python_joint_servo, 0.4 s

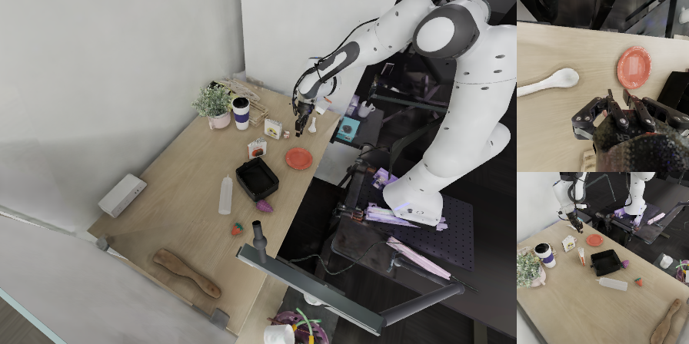R joints -36 31 15 -120 13 137 -32, 509 -145 67, -8 33 -94, 7 94 33, 31. Camera 360 616 887, 24 -48 -85, -89 -45 0
arm.servo_j([-0.630, 0.538, 0.254, -2.088, 0.235, 2.394, -0.561])
arm.gripper.move(0.031)

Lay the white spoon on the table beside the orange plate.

arm.servo_j([-0.522, 0.437, 0.066, -2.215, 0.269, 2.588, -0.003])
arm.gripper.move(0.038)
